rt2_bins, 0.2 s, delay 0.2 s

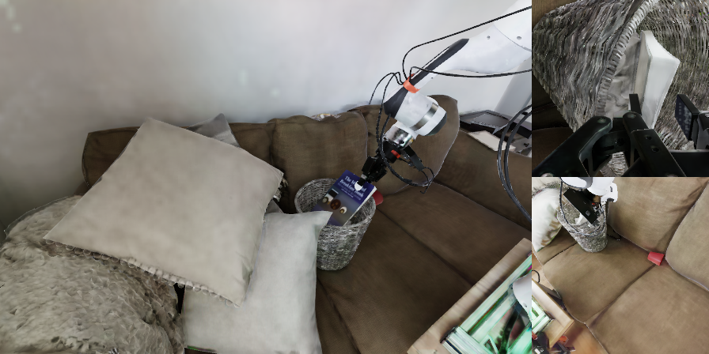R 518 13 315, -1 62 -79, -1 79 62, 35. Camera 69 722 832, 69 -45 -56, -51 -86 6

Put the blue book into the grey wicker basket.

0 129 108 143 127 128 125 150
